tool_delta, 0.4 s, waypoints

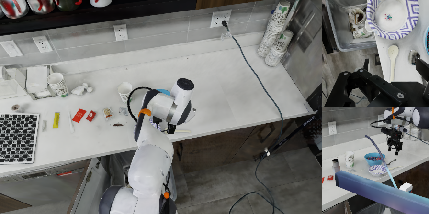R 39 1059 560, -17 99 1, 1 -1 100, 88. Camera 1206, 0 85 53, 100 0 0

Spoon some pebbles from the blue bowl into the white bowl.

done
